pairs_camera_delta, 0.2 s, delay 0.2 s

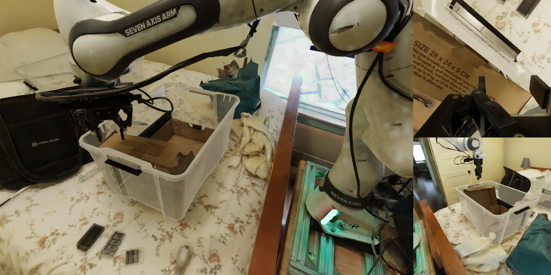R -270 -2 616, -5 79 60, -96 12 -24, 55. Camera 716, 5 -78 -62

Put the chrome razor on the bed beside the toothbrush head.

position x=+58 y=-36 z=+47 rotation rx=+0.3 ry=-8.8 rz=-7.0 grip=-4
